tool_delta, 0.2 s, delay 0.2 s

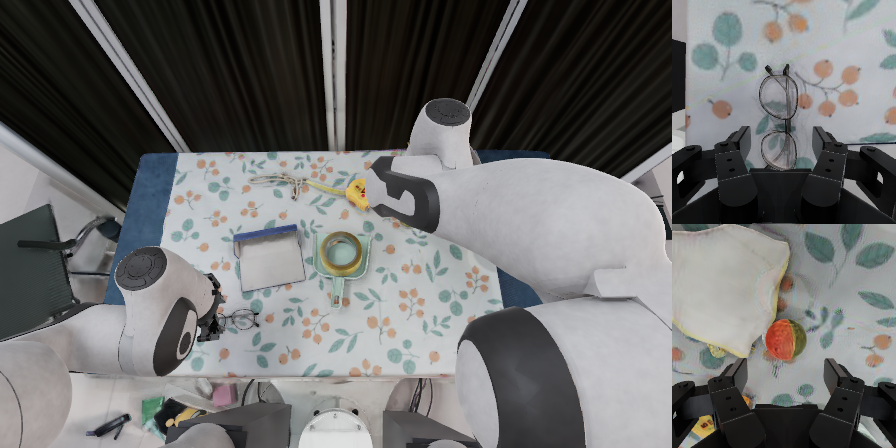R 150 778 380, -3 100 -1, 17 0 -99, 66. L -284 800 132, 0 100 -3, -12 3 99, 54. Camera 871, -3 92 40, 100 3 0

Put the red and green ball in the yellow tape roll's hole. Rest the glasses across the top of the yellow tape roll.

R509499500501503500501 L500500500500500500501
